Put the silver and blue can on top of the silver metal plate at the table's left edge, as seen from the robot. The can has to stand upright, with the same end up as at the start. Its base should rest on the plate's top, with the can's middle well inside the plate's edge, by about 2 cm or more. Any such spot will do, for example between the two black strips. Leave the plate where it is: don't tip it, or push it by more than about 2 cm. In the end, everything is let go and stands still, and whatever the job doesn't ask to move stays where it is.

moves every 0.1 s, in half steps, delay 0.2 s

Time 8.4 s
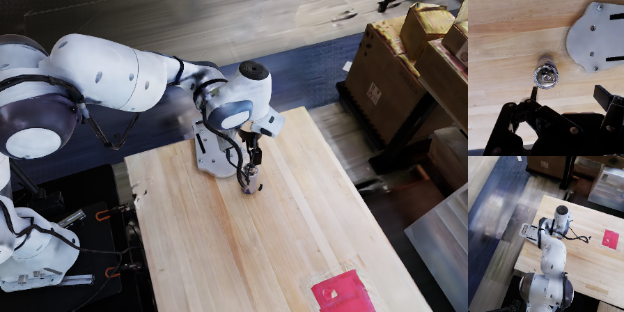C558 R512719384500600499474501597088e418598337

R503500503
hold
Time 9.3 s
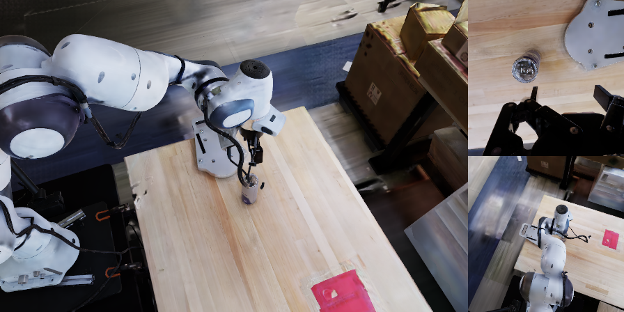C558 R513719385500600500476500597088e418598337

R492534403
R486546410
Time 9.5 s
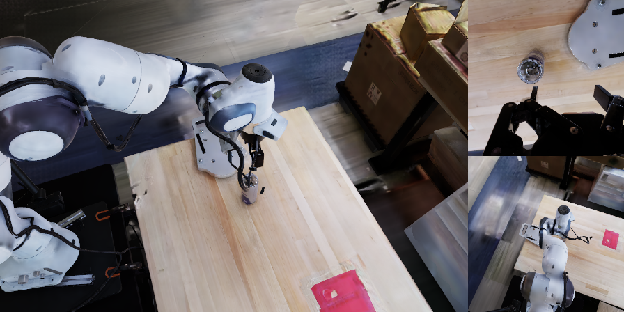C558 R514720383500600499477501597088e419598336

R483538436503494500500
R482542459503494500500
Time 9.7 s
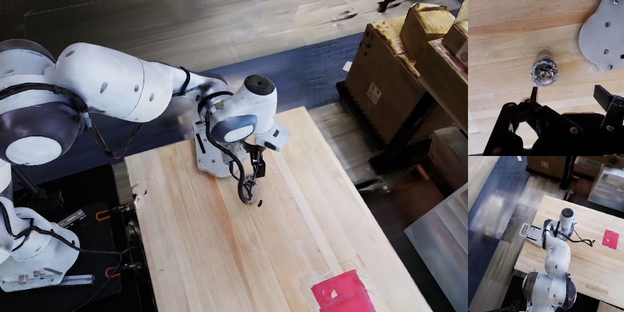C558 R515723374500600499478501597088e420598334

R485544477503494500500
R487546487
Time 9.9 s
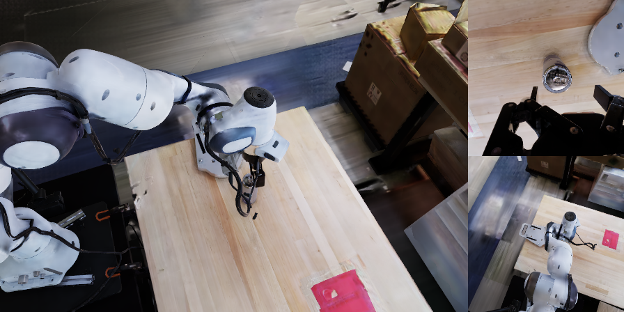C558 R514726370500600499477501597088e420599333

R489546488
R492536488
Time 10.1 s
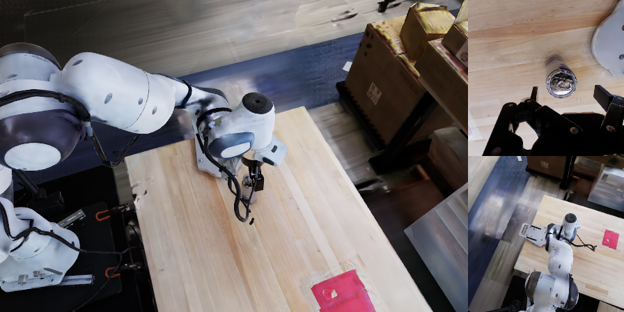C558 R514729369500600499477501597088e421599333

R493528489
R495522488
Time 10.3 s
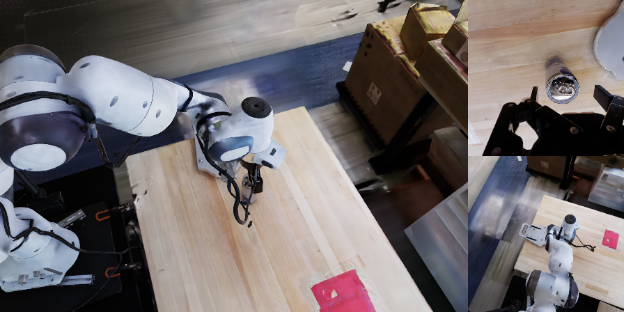C558 R513733369499600499477501597088e422600333

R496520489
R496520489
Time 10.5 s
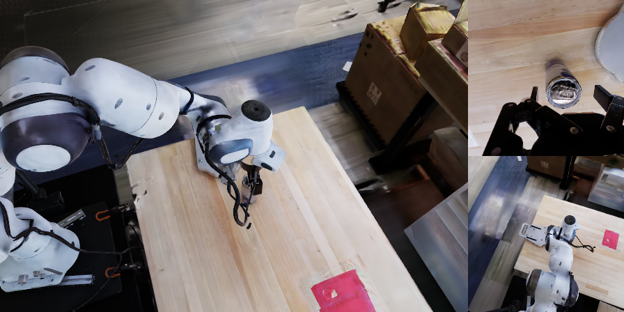C558 R513735369499600499477501597088e423601333

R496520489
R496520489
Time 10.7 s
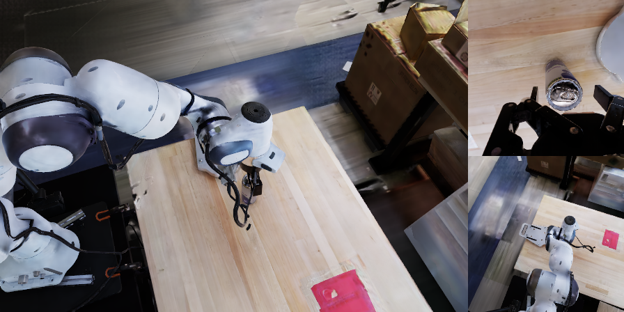C558 R513736369499600499477500597088e424602334

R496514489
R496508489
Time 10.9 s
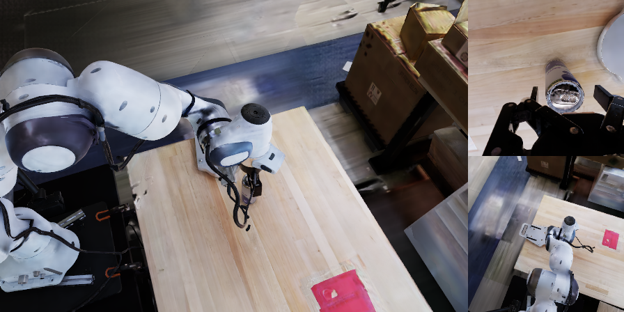C558 R513738369499600499477500597088e424603334

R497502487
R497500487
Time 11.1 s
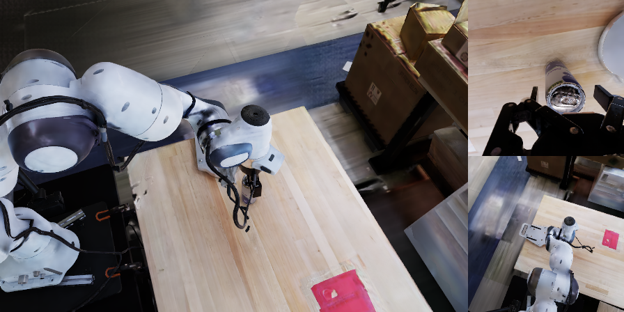C558 R513739369499600499477500597088e425603334

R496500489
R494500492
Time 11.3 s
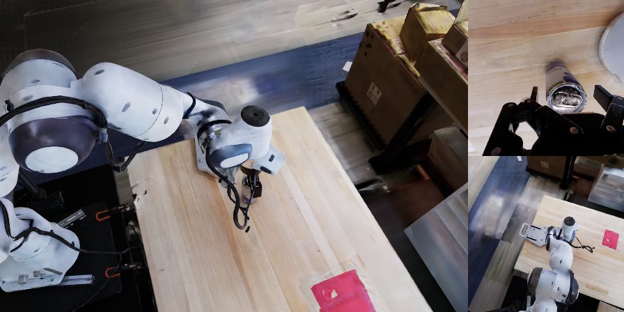C558 R513739368500600500476500597088e425603334

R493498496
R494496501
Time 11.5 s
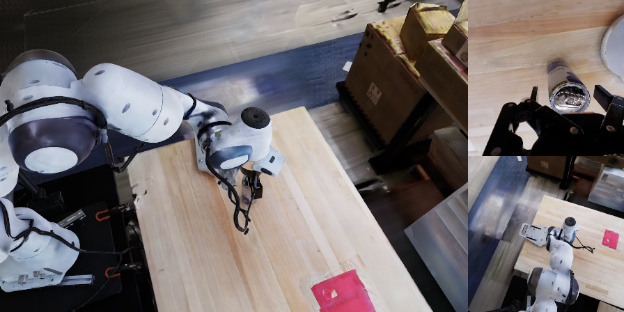C558 R513740367500600500475500597088e425603334

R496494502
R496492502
